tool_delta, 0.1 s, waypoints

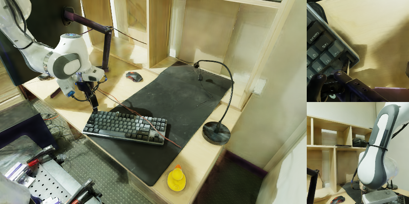R -294 593 648, 0 100 0, -57 0 82, 88. Camera 630, 1 66 75, 100 -1 0

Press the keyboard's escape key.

R500500496499500501500
